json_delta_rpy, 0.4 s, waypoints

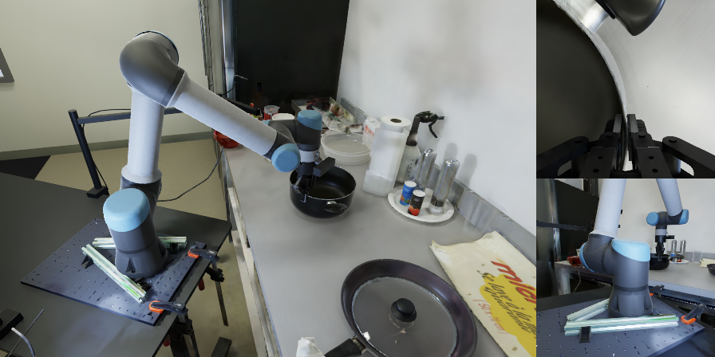R 505 -231 100, 0 0 -100, -100 -8 0, 4. Camera -227 -762 746, 61 58 -54, 69 -72 0

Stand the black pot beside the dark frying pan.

{"arm": {"position": {"x": 0.2, "y": 1.1, "z": 44.8}, "rotation": {"roll": -0.1, "pitch": 0.0, "yaw": 0.0}, "grip": 0.01}}
